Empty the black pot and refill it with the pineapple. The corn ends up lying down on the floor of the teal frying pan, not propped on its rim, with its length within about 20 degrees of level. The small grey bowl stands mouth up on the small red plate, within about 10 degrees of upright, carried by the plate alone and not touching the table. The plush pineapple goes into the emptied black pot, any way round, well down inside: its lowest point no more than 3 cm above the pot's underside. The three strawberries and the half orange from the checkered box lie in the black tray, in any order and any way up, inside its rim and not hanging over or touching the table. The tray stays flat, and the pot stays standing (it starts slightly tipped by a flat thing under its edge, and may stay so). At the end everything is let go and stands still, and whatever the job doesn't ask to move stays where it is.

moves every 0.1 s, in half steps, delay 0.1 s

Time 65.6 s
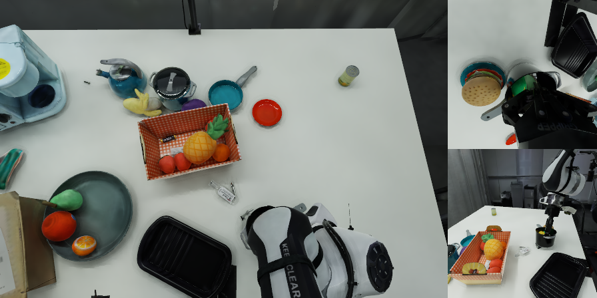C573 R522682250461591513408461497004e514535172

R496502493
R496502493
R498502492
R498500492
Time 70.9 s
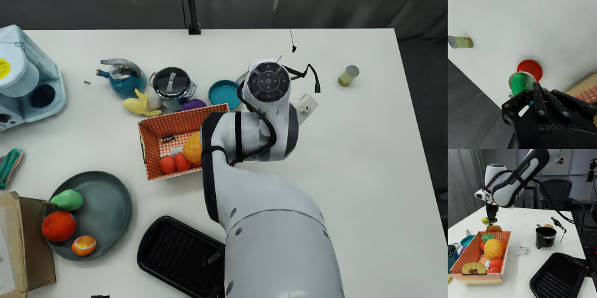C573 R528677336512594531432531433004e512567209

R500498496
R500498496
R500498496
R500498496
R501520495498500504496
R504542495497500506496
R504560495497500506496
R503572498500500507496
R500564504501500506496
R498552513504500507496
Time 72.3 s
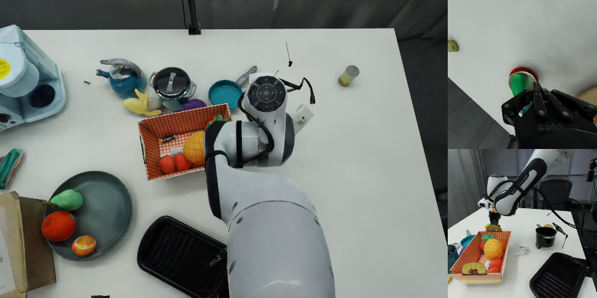C573 R529688333512596527432528432005e512572212

R498506520506500506517
R497506518506500506507
R497508515506500506500
R500508512505500504500
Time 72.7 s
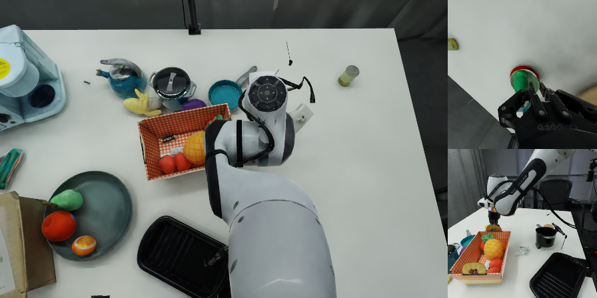C573 R529688334511595529432528432023e513573212

R500506504
hold
hold
R497496499
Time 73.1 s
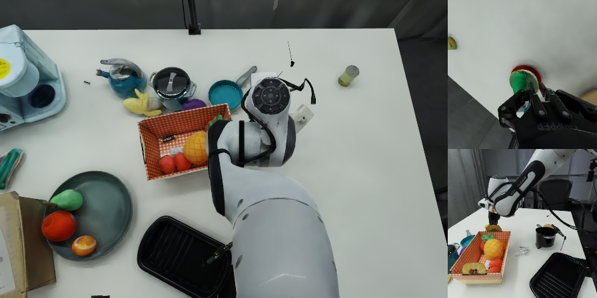C573 R529689336509595530431528433023e514574213

hold
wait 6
R498478489
R496456481
R495424475498500501500
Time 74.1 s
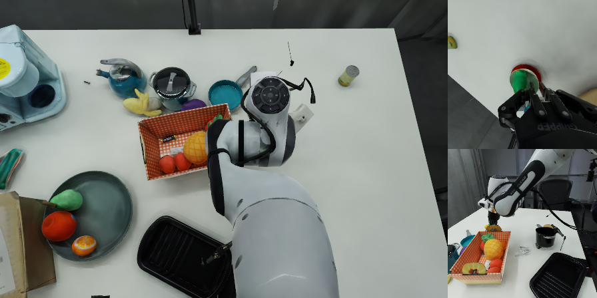C573 R529688336509595531431528433023e514573212

R493400465496498505500
R501398469493492511516
R508406477490488519516
R522428499489484525532
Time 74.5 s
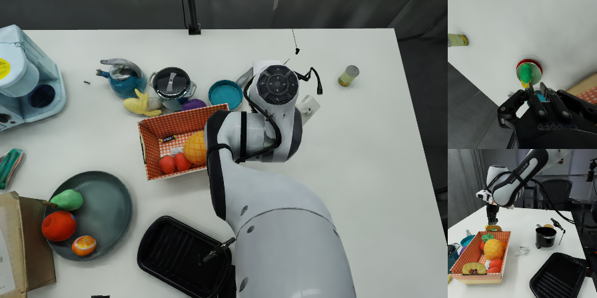C573 R528676336506595532432527432031e515567209

R534450519488482528522
R534472531491484524520
R527488538494486522512
R511504531496490514500
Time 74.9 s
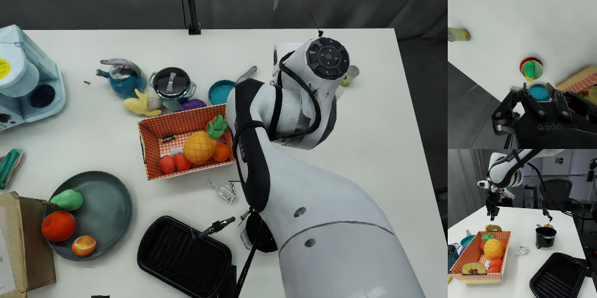C573 R533666338492596528435517426057e523566207

R500514523496494509500
R492516514496498505500
R491512508
R496508505
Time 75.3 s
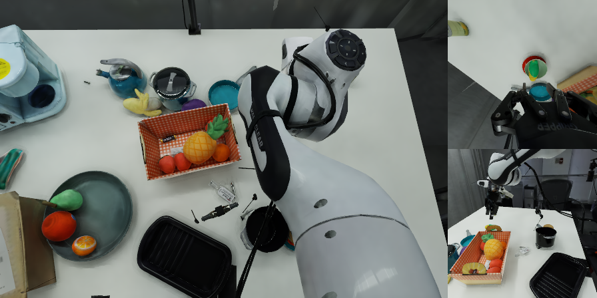C573 R534666341487595528437514424058e526570209

R498504501
hold
hold
hold
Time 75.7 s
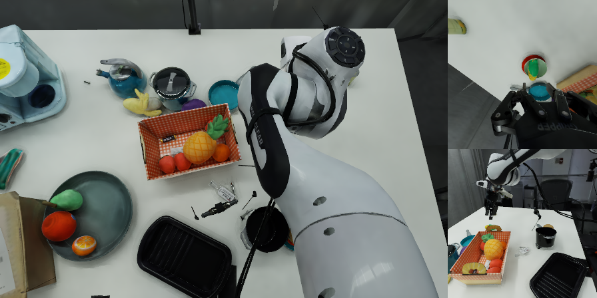C573 R534667341487595526437512423058e526571210

hold
hold
hold
hold
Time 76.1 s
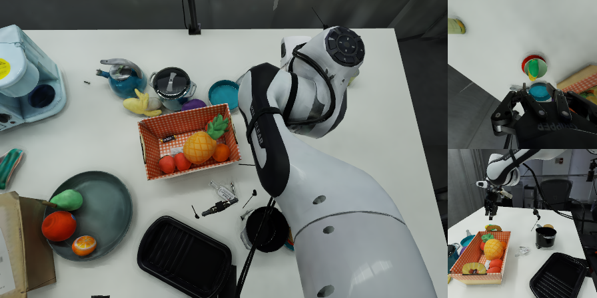C573 R534667341486596526437512423058e526572210

hold
R499508503490500499500
R498516504483500498500
R495542515485500497500
R494568526490500494500
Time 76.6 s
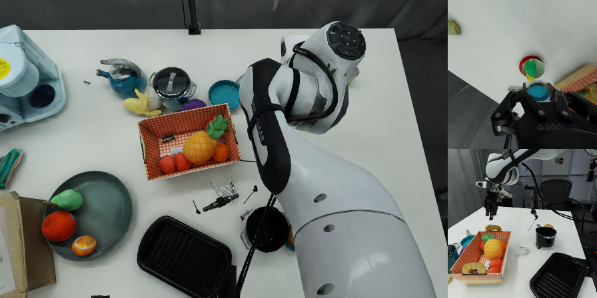C573 R533668340484597521437507423058e526574211

R495586531496500493500
R494592529498500492500
R498576524499500491500
R502556524501500490500
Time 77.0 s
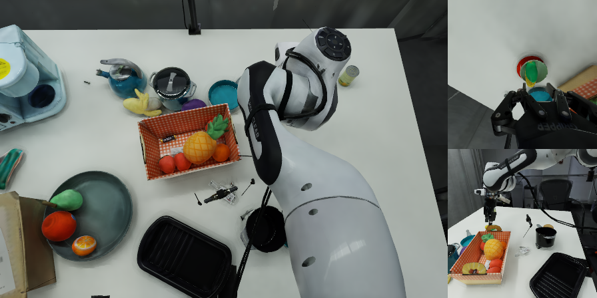C573 R531679342483597517436503423058e526583215

R506530522504500491500
R507512519504500491500
R507502517504500491500
R508500514504500491500
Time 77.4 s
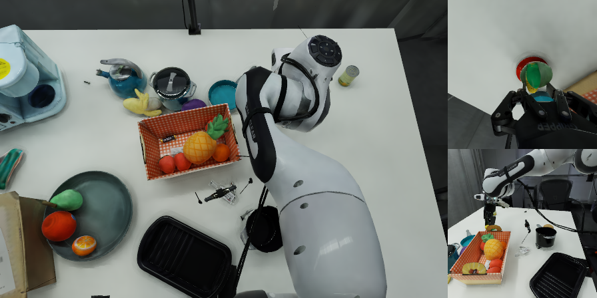C573 R530684343483597517436502423058e526589217

R506502510504500491500
R505504509501500490500
R504504507502500492500
R502504508503500494500
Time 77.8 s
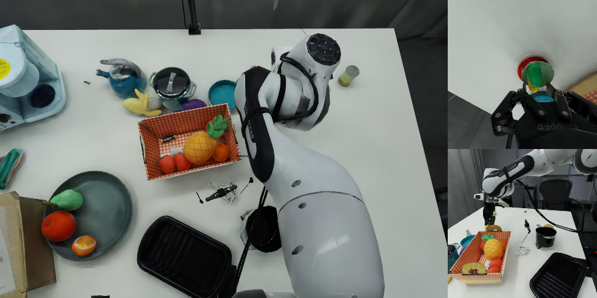C573 R531684344485597517436504423058e526589217

R503504505502500496460
R504502502502500499460
R504502500500500500460
R503500501500500500460
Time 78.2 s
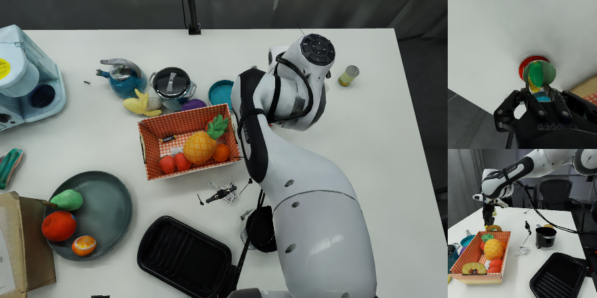C573 R531685345488598518437506423039e525590218

R502498499500500500466
R500500500500500500471
R500500500500500500471
R501474497500500500472
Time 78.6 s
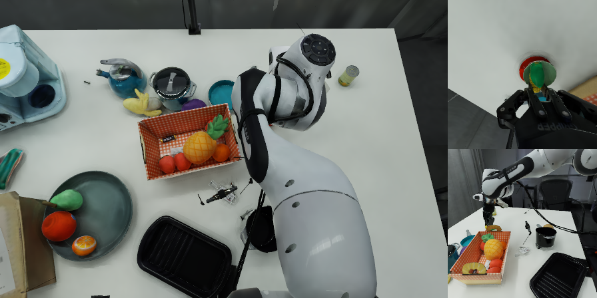C573 R531685345488598518437506423029e525589218

R502450496
R502412492
R503380485498502504490
R499342478494514506490
R493318472492524509490
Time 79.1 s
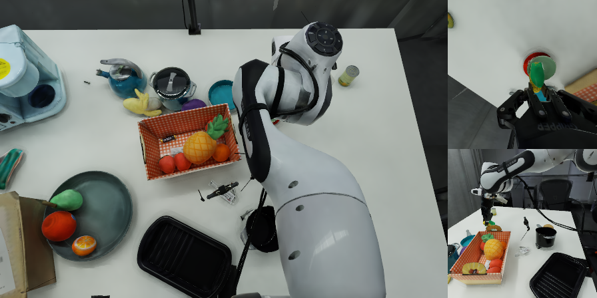C573 R532674347488597521436509424029e524586216

R474326476488546516490
R458346483487564521490
R435400496487586529490
R417448509485598534490
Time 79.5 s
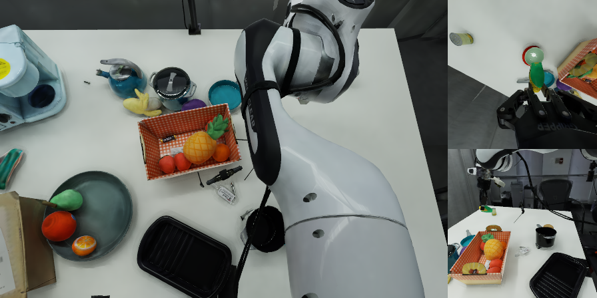C573 R530649348488597523418503442029e523577213

R410500516483604535490
R410530520483604535490
R418560527484612540490
R427578533484622544490
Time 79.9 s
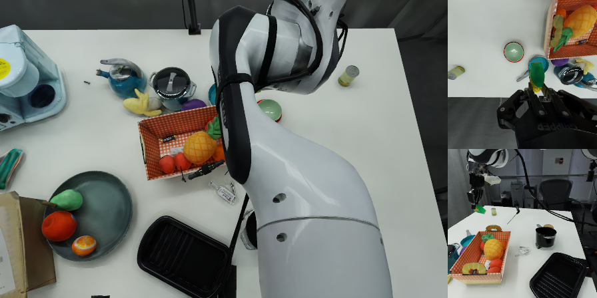C573 R518647350485596524401487492029e518577214

R442596531483628547490
R456606528483632550490
R470612520483630550490
R478616513481628551490
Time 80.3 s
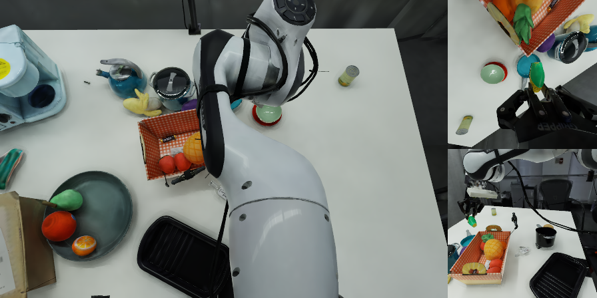C573 R509661354481594527422468554029e514584217

R486598504483606542490
R492580498486584536490
R497544495491554524490
R498516492493530516490
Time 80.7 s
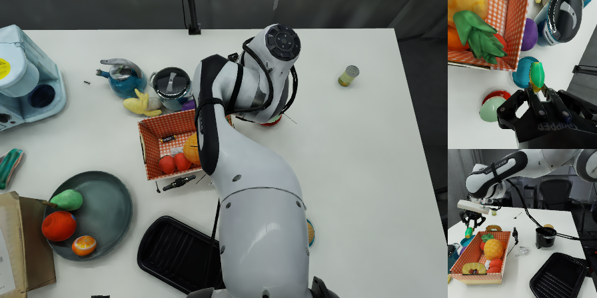C573 R507677356478592532466463586029e512591219

R498500492496514509490
R495494491498508508490
R495494491497506506490
R495494491497504506490
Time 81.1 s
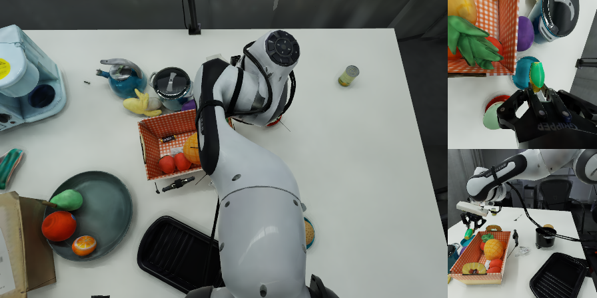C573 R508679357478592532475463589029e512592219

R497494490
R496496489
R496496489
R497498488
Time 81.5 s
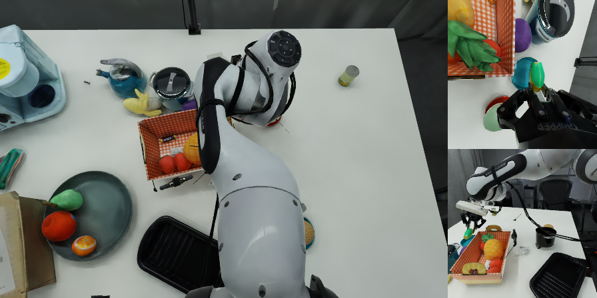C573 R507678357477592533478462590029e512592219

R498498489
R499500491
R499500494
hold
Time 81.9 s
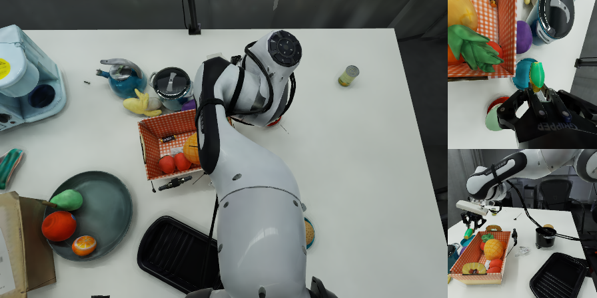C573 R507678356477592532478463590029e511591219

hold
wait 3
R502520503
R500540504
R501554506
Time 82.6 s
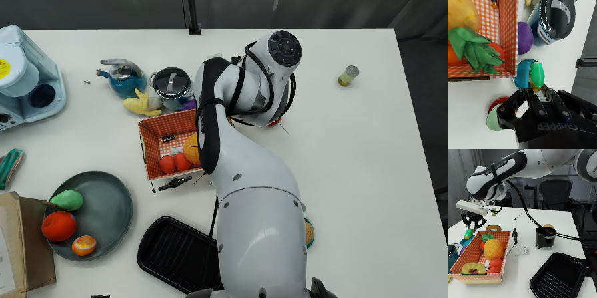C573 R507678355476592531478464591029e511591219

R501564509
R501558513
R500548521507500500490
R501530525509500499490
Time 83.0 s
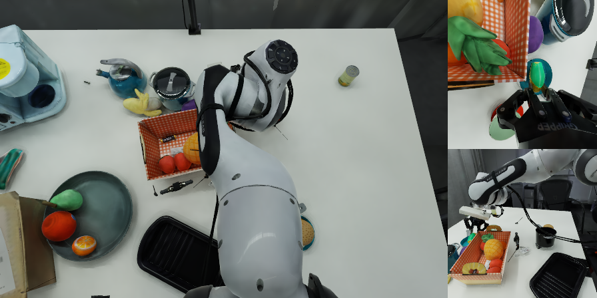C573 R507686352476593528477467592029e511593219

R498516529512500500490
R499508531512500500514
R498506529510500501512
R497508527510500501512
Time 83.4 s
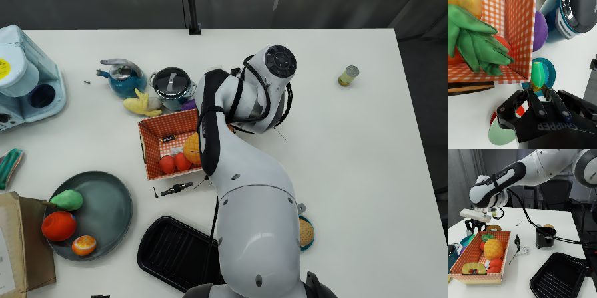C573 R507688352477593528476467591033e511594220

R497508527510500501505
R498508524508500502500
R499506519
R503502512
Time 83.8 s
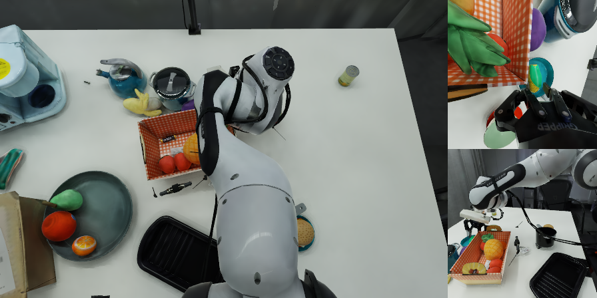C573 R506689354477592531476464590041e511596220

R504498507
R504496502
hold
R498498497
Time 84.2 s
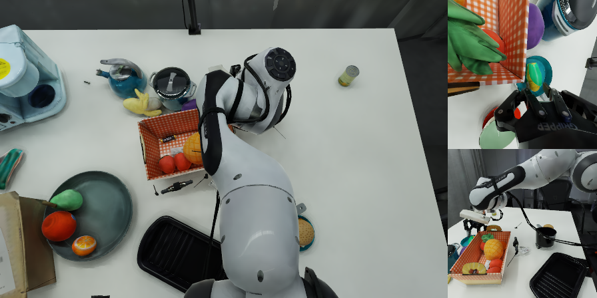C573 R507689356476592532477462590041e512598220

R497500495
R497502495
R499502494
R500500496
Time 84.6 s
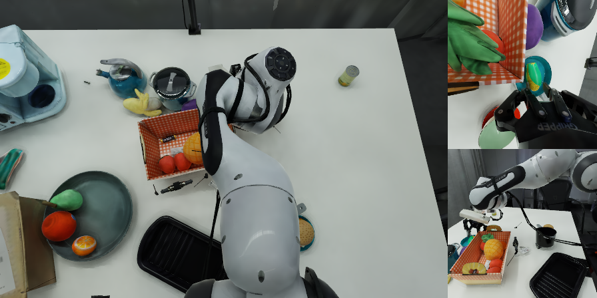C573 R507689356476591533477462590041e512598220

R500500496
R500502496
R500502496
R505476485
R512452477
R513408474
R512372470496500498500
R503340454494496494500
R494328434490492490500
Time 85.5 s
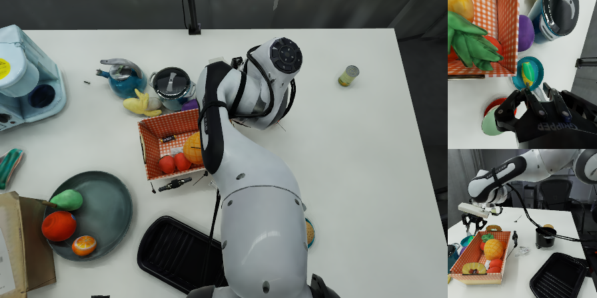C573 R508678357475591534477460589041e512590218

R478342395482486481508
R464362363476482475508
R450404330471478470511
R445438310470476469505
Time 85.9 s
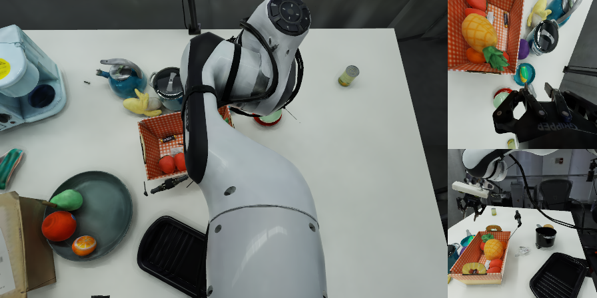C573 R503654348479594527466467588050e509572212

R452488315466472466515
R464524327464470466511
R487550371468472468509
R505564414472474472500
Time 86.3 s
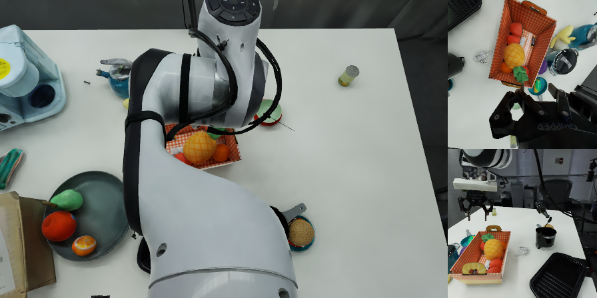C573 R492651325490599510448486584066e502558202

R518546452482484481500
R525524479489490485500
R525506492494496490500
R521496497498498492500
